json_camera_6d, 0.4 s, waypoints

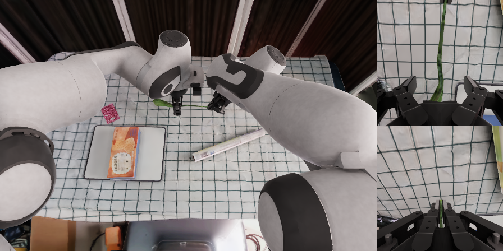R 89 -75 858, -43 33 84, -11 91 -41, 4. L -41 -83 858, -1 41 91, 1 91 -41, 75. Camera 865, 0 -41 -91
{"right": {"position": [0.089, -0.075, 0.858], "rotation": [0.899, 0.262, 0.352, -0.106, 0.907, -0.407], "gripper": 0.004}, "left": {"position": [-0.041, -0.083, 0.858], "rotation": [1.000, -0.006, 0.017, 0.012, 0.911, -0.412], "gripper": 0.075}}

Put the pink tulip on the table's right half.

{"right": {"position": [0.089, -0.075, 0.858], "rotation": [0.900, 0.260, 0.350, -0.105, 0.908, -0.406], "gripper": 0.000}, "left": {"position": [-0.059, -0.095, 0.832], "rotation": [0.999, 0.052, -0.009, -0.051, 0.909, -0.413], "gripper": 0.075}}
